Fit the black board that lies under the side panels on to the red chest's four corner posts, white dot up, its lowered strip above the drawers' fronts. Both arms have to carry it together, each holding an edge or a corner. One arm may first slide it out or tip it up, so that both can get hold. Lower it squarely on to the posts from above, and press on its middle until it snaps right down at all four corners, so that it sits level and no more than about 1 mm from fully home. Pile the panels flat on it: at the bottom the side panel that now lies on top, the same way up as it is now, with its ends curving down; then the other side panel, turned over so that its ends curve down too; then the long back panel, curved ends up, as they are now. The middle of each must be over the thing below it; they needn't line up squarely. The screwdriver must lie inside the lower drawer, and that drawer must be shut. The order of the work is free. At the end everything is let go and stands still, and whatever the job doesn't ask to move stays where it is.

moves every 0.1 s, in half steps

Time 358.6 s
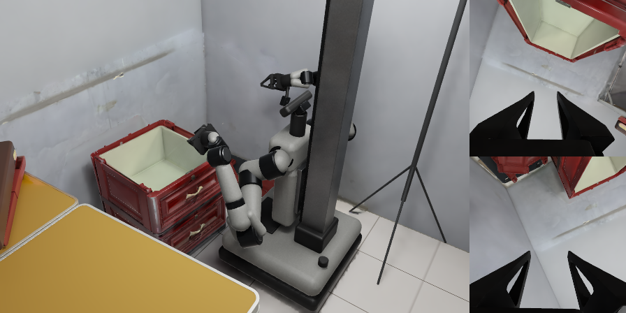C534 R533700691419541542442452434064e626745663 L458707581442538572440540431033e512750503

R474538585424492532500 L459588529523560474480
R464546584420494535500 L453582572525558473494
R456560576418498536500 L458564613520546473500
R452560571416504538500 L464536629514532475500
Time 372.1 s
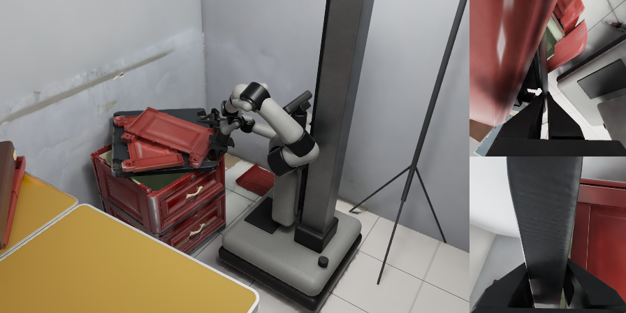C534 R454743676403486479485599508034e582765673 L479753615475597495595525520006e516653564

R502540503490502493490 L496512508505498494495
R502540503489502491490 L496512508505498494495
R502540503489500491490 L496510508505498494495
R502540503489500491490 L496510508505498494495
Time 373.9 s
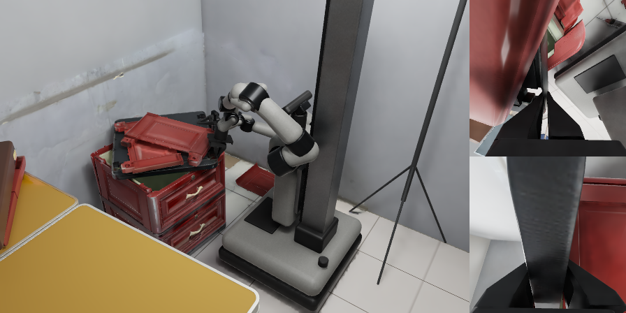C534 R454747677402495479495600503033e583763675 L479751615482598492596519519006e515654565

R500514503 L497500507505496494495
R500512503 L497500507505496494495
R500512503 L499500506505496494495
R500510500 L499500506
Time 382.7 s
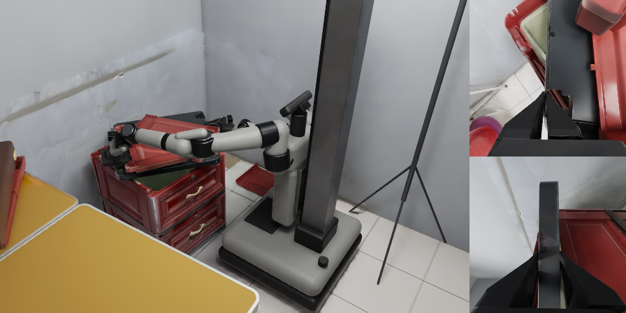C534 R461746676403502525501600498032e589748683 L377748593476588541594511532004e474690548

R449460522504466509490 L541448434503468508496
R443464523505464511490 L551456434504466509496
R442462522505466511490e457548484 L552454438504466509496e550470408
R437464515503466510490 L555456439503466508496e551476417
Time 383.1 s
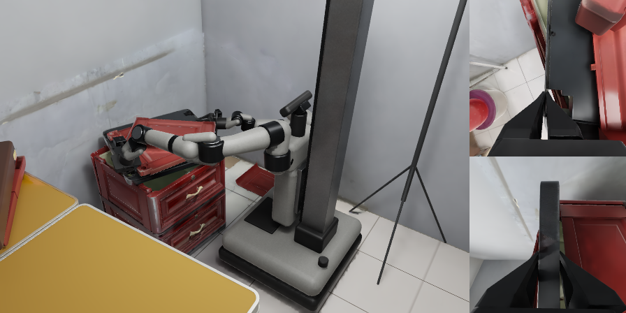C534 R451745681400500501500600500032e584749683 L389746580466588533584512553004e482684531

R434470508499466508490 L556462441503466508496
R434472503500466507490 L563474443505466507496
R432462502500466510490 L562466449504466509496
R437464494500468510490 L558472454503468508496
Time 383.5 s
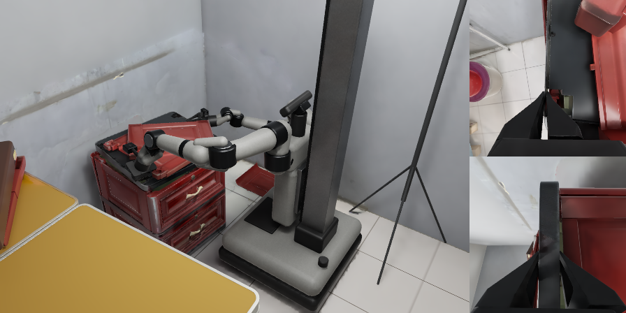C534 R441747683402501480501600499032e570754680 L402747571460588526571512570004e491681520

R442468487500472510490 L550476457501472509496
R463464479500482510490 L520476466501482509497
R479462478500492510490 L495474472501490509497
R489464478500494510490 L484476477499494508497
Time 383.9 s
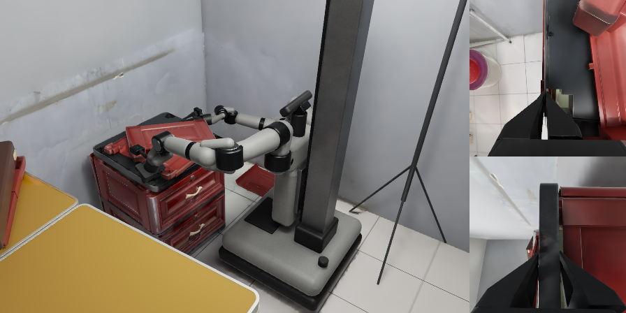C534 R435748684405501470501600500032e561750680 L410747568458588522563511577003e496680516

R492462481500496510490 L484476482499494508497
R492462481500496510490 L484474482499494508497
R492462481500496510490 L484474482499494508497
R493464483499496508490 L484476482499496508497
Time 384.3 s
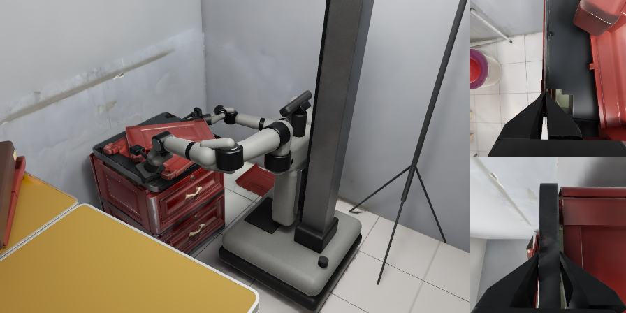C534 R434747683405500469500600500032e560750679 L410747567457588521562512577003e496680516

R494466485499496508490 L484476484500496507497
R498482494 L491486494
R503494510 L500496510
R502498513 L502498513
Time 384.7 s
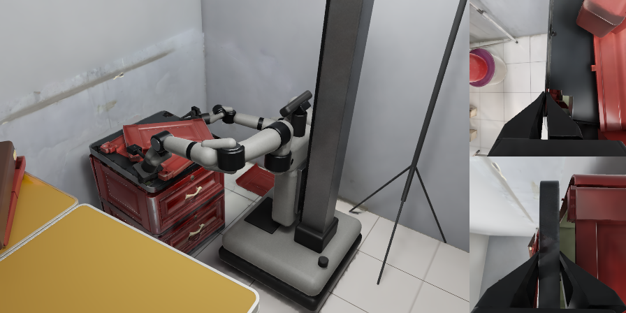C534 R433744680406498467498600500032e559750679 L408744564454587520560514579004e497680515

R502498513 L502498513
R503496510 L503498510
R501496509 L503500508
R501498504 L501502504
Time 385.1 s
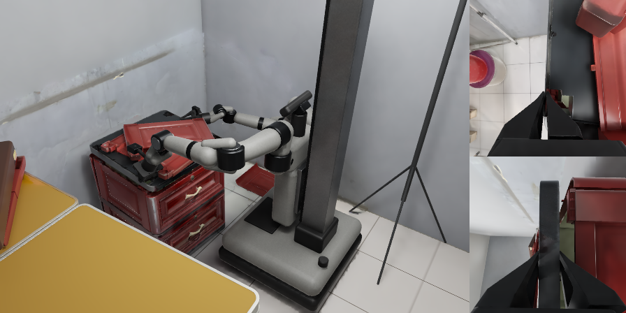C534 R433744681406497467497600500032e560749679 L408744565454586520561514578004e497679515

L502502503
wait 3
R499496496503500505490 L498510497505500504497
R496494491507500507490 L493520493507502507497
R496500491507500507490 L495526489505500507496
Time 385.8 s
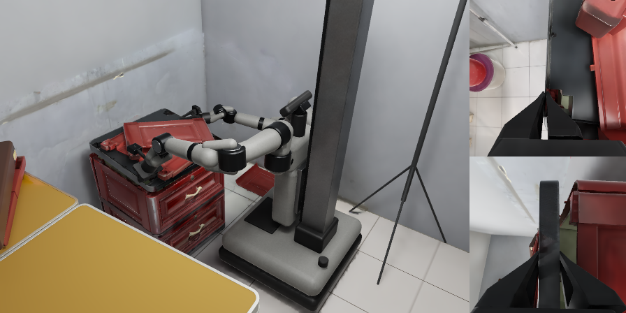C534 R433743681405495468494600501032e560750679 L407744566451584524561513578004e498680514

R496508491505500504490 L496526491501498504497
R494508495e488516487 L497518495
R489504498e481512487 L495510496
R486504500 L493506500
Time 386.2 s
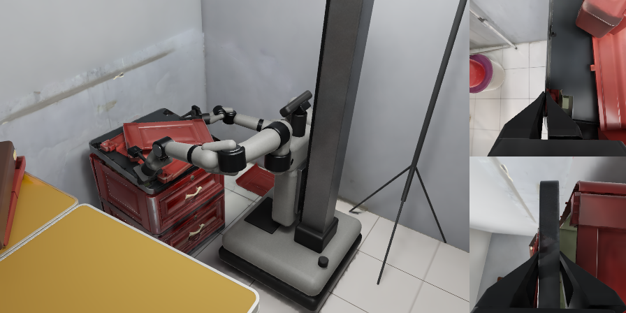C534 R433744681406493468492600503032e558752678 L406747566450583525560513579004e498680514

R487504502 L490506500
R488502504 L490504500
R486500505 L487504502
R491498504 L490504503
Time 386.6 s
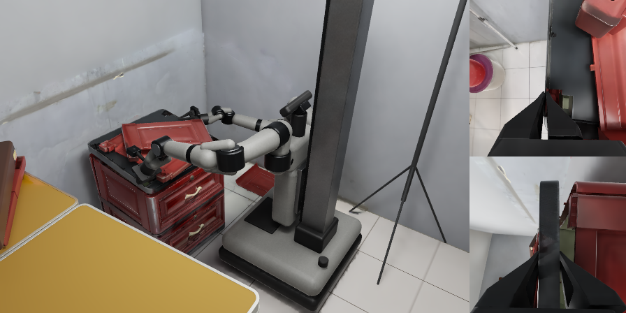C534 R431744682406493467492600501032e556751677 L405747566450583525560513579004e497681515

R494498502e491504494 L493504500
Re493506493 L494504499
L494504499
R497498502503500498514 L494504499
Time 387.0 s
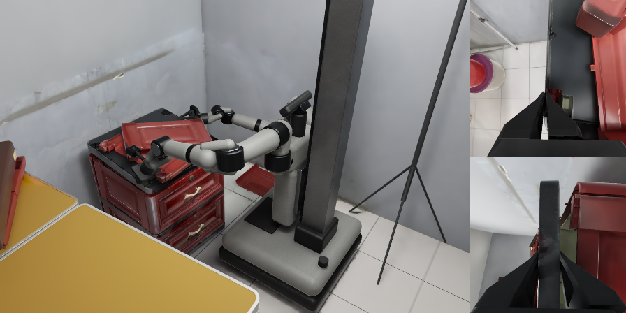C534 R431744682406493467492600502032e556752677 L405747566450583525560513579004e497681515

R498494501503500498509 L494506499
R503498508503500498508 L494504499
R509512513507502495500 L494502499
R516522518505502494500 L498502497499500498496
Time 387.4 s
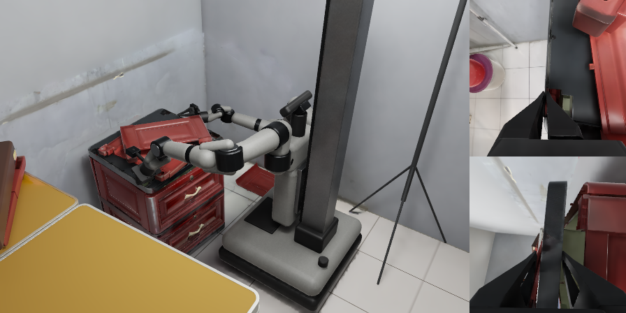C534 R431740683406490467489599501042e555751677 L405748566450583524560513579004e496681516

R518526522505502494500 L499502496497500495496
R524530530505502494500 L500502497494500492496
R526532533506500491500e513510501 L502502496493500493496
R531530540506502491500e514508502 L504504495493500493496
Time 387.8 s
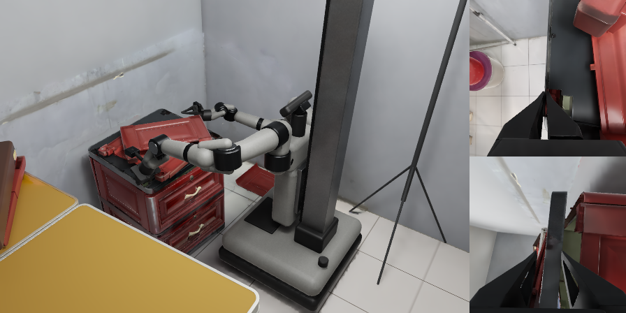C534 R434740687406489467488599501041e557752678 L405748566453586522561513579004e494681517

R530534542505502489500 L504502495495500493496
R519560506506498484500 L505504497497500495497
R508562501506500484500 L507506495
R504560502506500484500 L507506495
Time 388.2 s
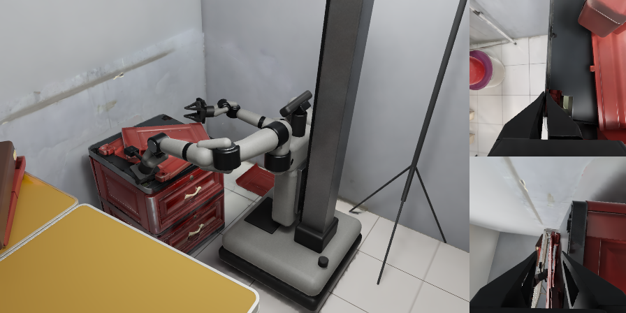C534 R438736692406486468485599501041e559751679 L405748566454586521561513578003e494681517

R504558499506500484500 L507506495
R503556498506500484500 L507506495
R503558500506500484500 L505504497
R502548499504500488500 L503504498
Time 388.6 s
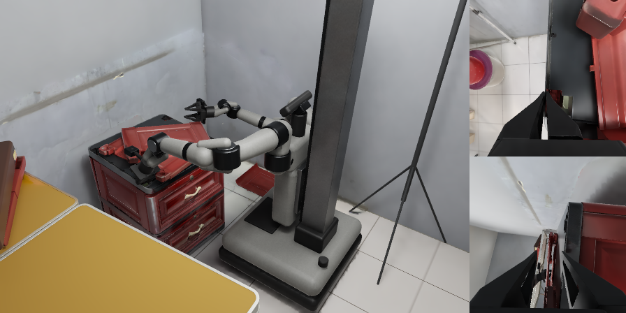C534 R438739692406489468488599502041e559751679 L405748566455587520561513578003e494681518

R501536494503500490500 L502504499
R501520494501498494500
R500508500
hold
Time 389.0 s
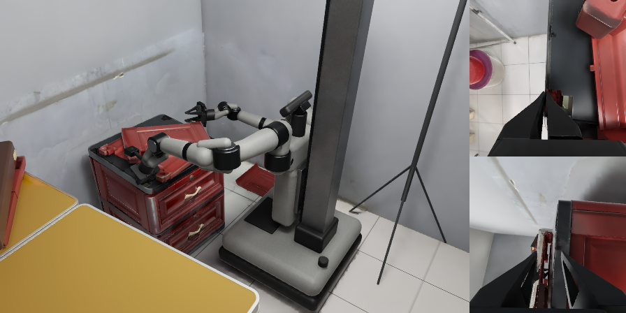C534 R438743692406492468491600502041e559752678 L405748566455587520561513578003e494681518

hold
R499496498
hold
hold
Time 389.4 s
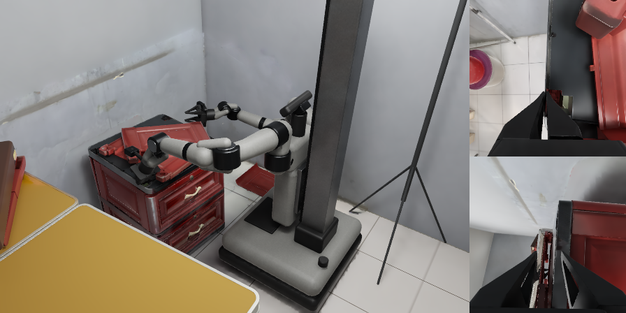C534 R438743692406492468491600502041e560752679 L405748566455587520561513578003e494681518

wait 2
R505490494512496504507 L500500500500500500514
R512480489525492507507 L500500500500500500513
R520460480542484514500 L508482497500500500511
R525442473556478517500 L512464496
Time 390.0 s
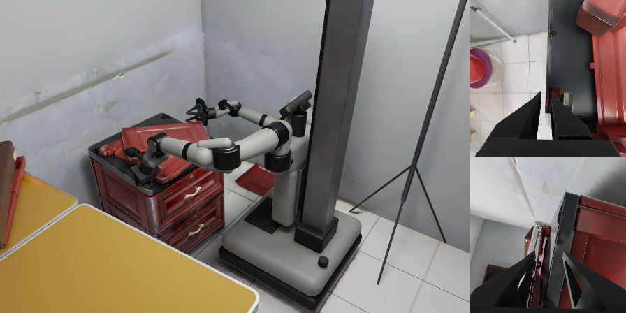C534 R441741687409497458486596523047e560748681 L406747565456588519561514578015e494680517

R524430458567470518500 L517446500
R524424448574464521500 L520440498
R522426435574458518500 L521442502
R524434427573456517500 L520448503
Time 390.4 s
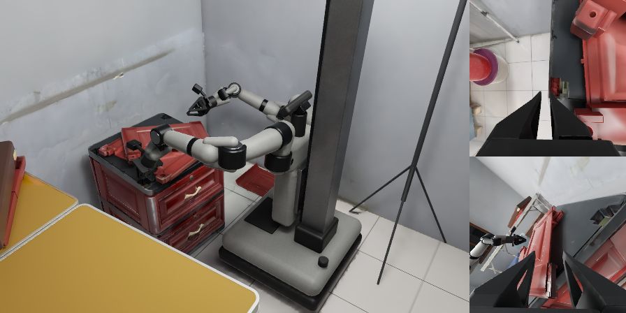C534 R445730678421511440467575557047e560737685 L409739563455588518561515578015e498678515

R526450415573454512500e493422515 L513468505
R529460413571452511500 L507484510
R531476412570450509500 L505496511
R533484412569448510500 L505498511
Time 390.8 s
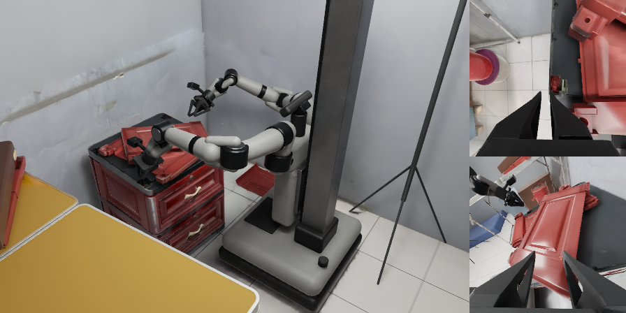C534 R451724658446545429437534570047e559719687 L410735562455587518561515578015e500677515

R535488418569446510500 L504496509
R536492420567444508500 L504496509
R538494422566444507500 L501496509
R539496423566442507500 L499496506
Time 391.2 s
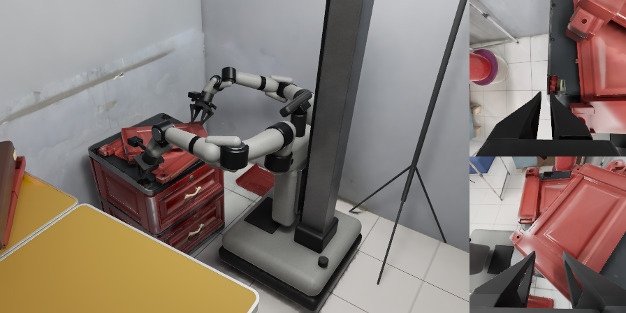C534 R459726643469575442413501549047e558702685 L411735563455587519561514578015e500677515

R540498425565440505500 L500498503
R540498425565440505500
R541504424564438504500
R543508425566438502500
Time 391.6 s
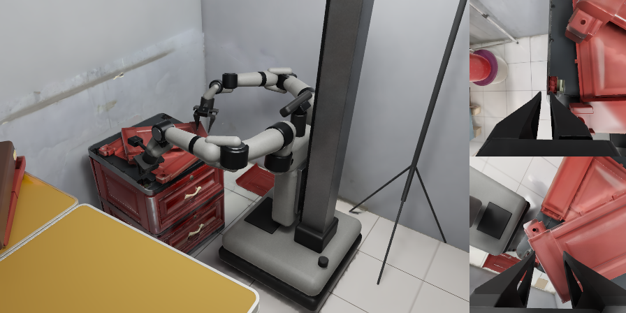C534 R466728630485595474401486507047e555689678 L411735563455587520561514578015e500677515

R538512436560444501500
R534514441553448502500
R526514457539460499500
R520512466528470497500e495456462
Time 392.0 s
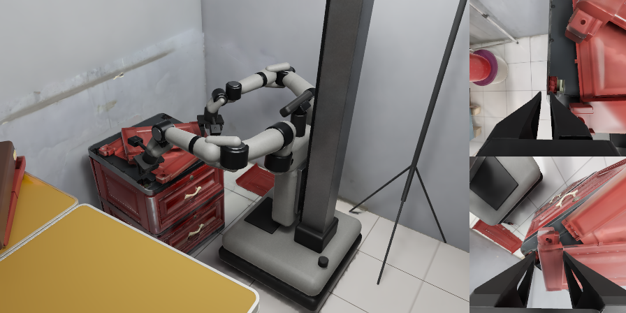C534 R473731621489599503405490472047e552680671 L411735563455587520561514578015e500677515

R509504481514484500500e500468473
R502496489504494502500
R497496495
R498498497
R499498496
R499498496
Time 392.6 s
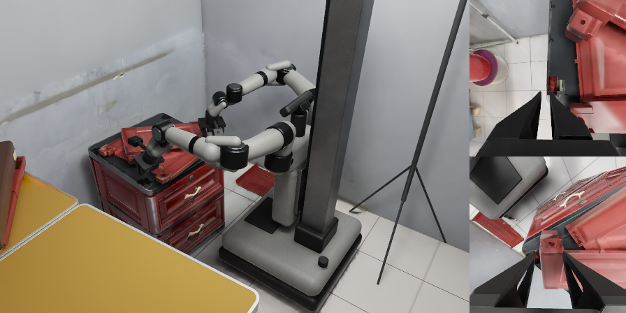C534 R474732620489599507406492467047e552676668 L411735563455587520561514578015e500677515

R499498496
R499498496
R499498496
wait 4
R498518501 L500500500500500500540
R495538503 L500500500500500500540
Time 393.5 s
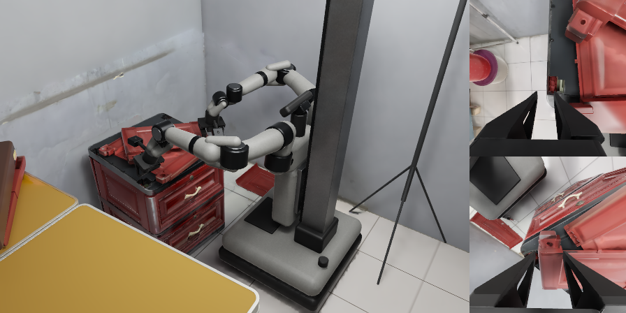C534 R473733619488599506406490467047e552677668 L411735563455587520561514578038e500677515

R496554505503500498500 L500500500500500500540
R496560505e484506492 L500500500500500500533
R494552502e486504490 L500500500500500500522
R493546507 L500500500500500500509
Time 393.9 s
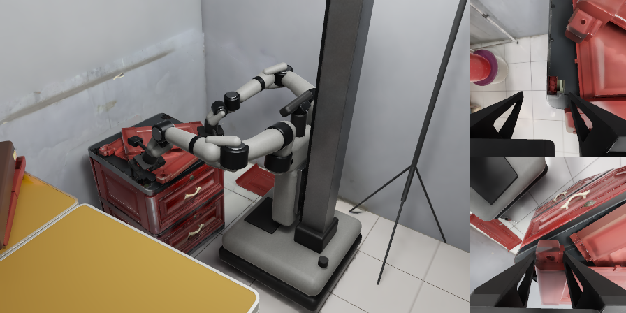C534 R472743620489599507406491466047e550679668 L411735563455587520561514578080e500677515

R497528502
R500516503
R500504503502500499460
R498504504503500500460
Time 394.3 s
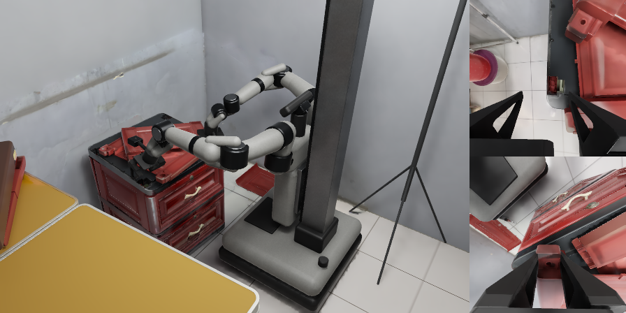C534 R472746619489599507406492466031e549679668 L411735563455587520561514578081e500677515

R498504504503502500466
R500504503502502499471
R501502502502500499471
R501504502502500499471
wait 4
R501478502
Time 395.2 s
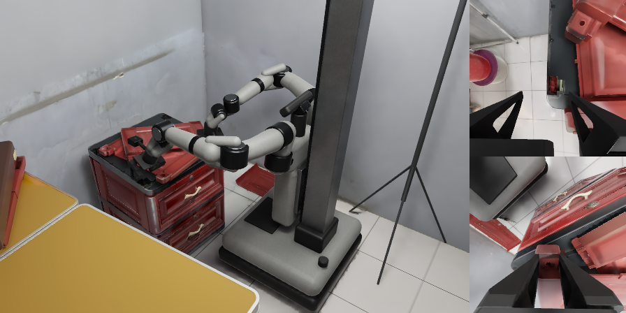C534 R472746619489599507406492466029e549679668 L411735563455587520561514578081e500677515

R501454502
R497430502500506500490
R491418501500510503490
R483436507500528503490
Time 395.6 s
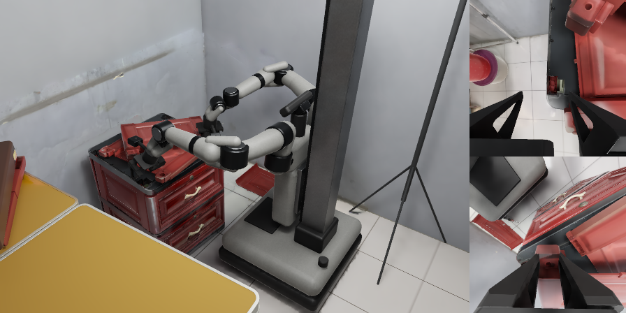C534 R472737619491599507405494468029e550676666 L411735563455587520561514578081e500677515

R480460507498544501490e490468465
R477478502496550501490e481474460
R480482492496548501490
R474484494497548502490
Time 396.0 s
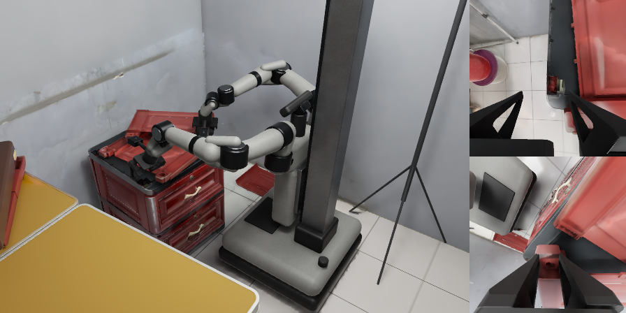C534 R469733620495600506400495502029e546672660 L411735563455587520561514578081e500677515

R473484497496550501490
R474482494496550501490
R474480491494550502490
R477488492495542503490
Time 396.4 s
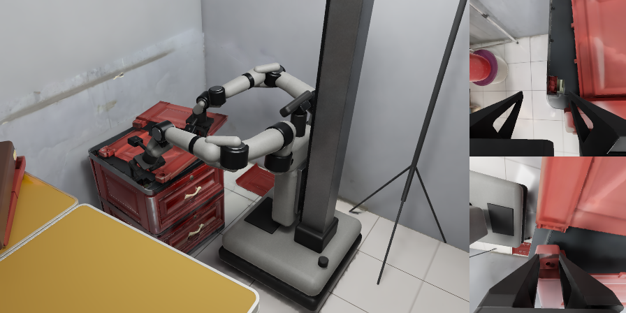C534 R464731621499600504409498542029e539672652 L411735563455587520561514578081e500677515

R480498492497536502490e478496462 Le503492508
R485518493498522501490e481502477 Le503492508
R493532497501510502490 L496492501
R497544500 L497492510
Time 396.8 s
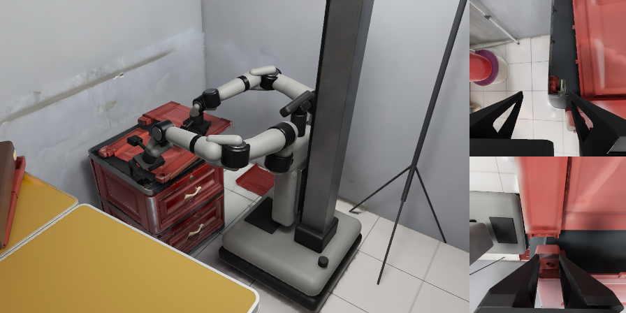C534 R461736620499600503416498554029e535674649 L410734563454587520561514578081e501677515

R500548500 L502506499
R500546500 L503508498
R499542498
R500524497e497506502
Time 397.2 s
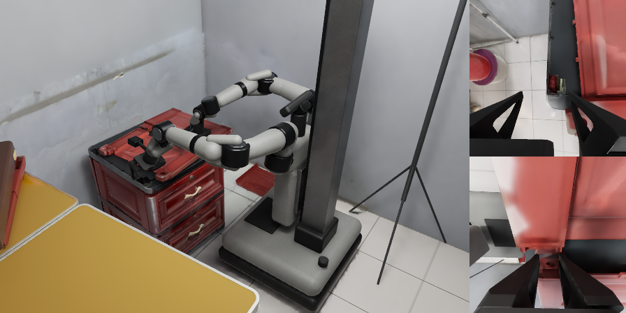C534 R461744620498600503416497555029e532680652 L411735563455587520561514578081e501676515

R502508499e502496496
R506504498499500498521 L506490508500512500500
R503502498499500498521 L512482516498524501500
R503502498499500498520 L524472527493540505500
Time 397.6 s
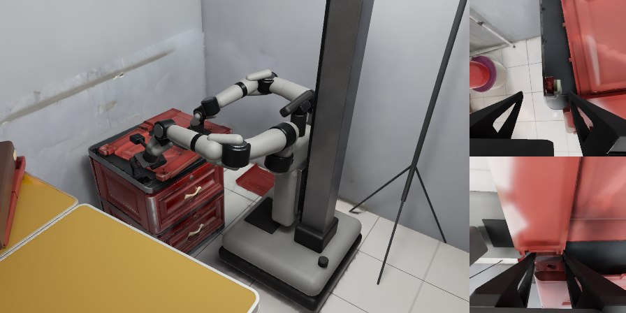C534 R461745620498600504416496555047e532679651 L412733567458587525570514570081e502676515

L534466537493552505500
R503474498e513470484 L537474535490558503500
R503448498e523452474 L536482533487560502500
R504418509 L542494534482562498500
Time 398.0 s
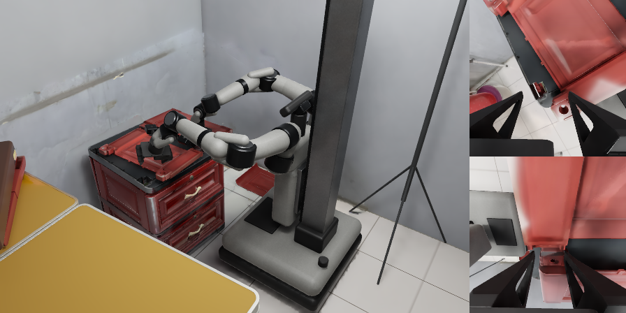C534 R462740619500600503416498554049e535674649 L420729575470589533592518533081e505675513

R512412521 L544500527478560496500
R541440557 L543502523475558496500
R566470583 L542502524475558496500
R566492586 L542502521472558495500e490504500
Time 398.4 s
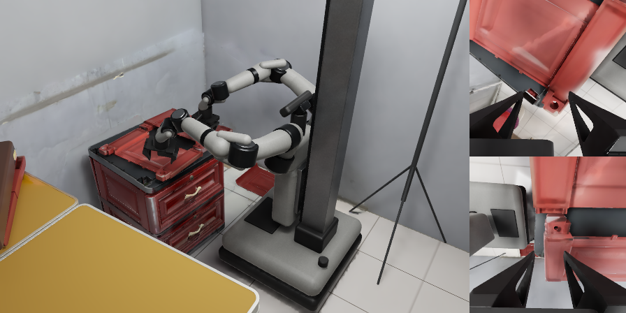C534 R471731629499600503416498554049e546667653 L429729579486595526598517490081e506674513

R549496576 L544504520469558495500e484506502
R524496537 L542508514468554493500
R508498511 L538516505467546492500
L527506507475538496500
